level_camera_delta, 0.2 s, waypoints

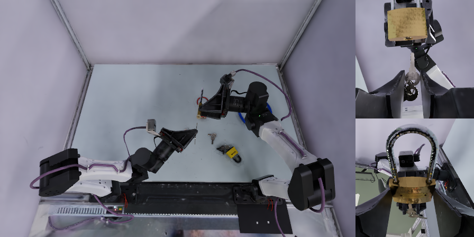R 86 659 425, -98 4 17, 9 96 25, 57. L 50 679 346, 64 -27 72, -6 -95 -31, 19. Camera 966, 0 86 51, 100 0 0

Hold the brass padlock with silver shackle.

R500496500504499501459 L500502502499500501481
